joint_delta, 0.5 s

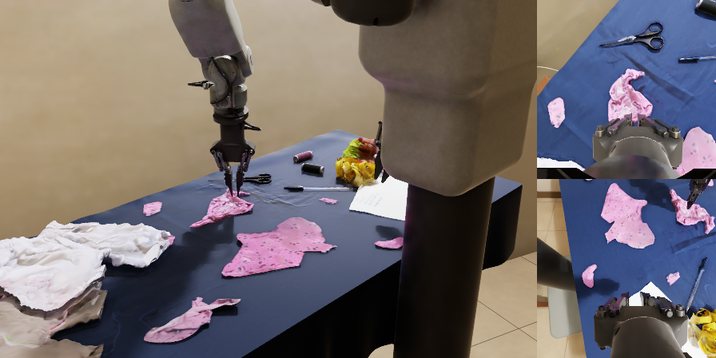R joints 43 6 -114 131 41 -35 -21, 256 -188 91, 9 37 -93, 97 -25 0, 23. L joints -35 -83 109 -77 -123 41 -10, 484 16 45, 6 -8 -100, -75 -67 1, 12. Camera -498 880 625, 66 -65 -39, -70 -71 0

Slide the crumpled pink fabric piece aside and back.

R500500500500500500500499 L506476535551531492563499
